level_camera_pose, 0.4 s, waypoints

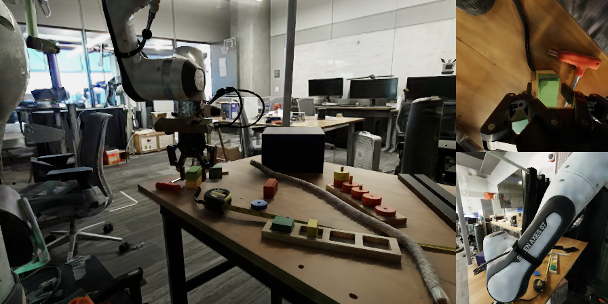R -104 237 754, -1 100 -1, -98 -1 21, 54. Camera 257, -1 21 98, 100 3 0
R474559439499600499402499521054

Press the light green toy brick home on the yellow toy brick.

R474560439500600499402500519020
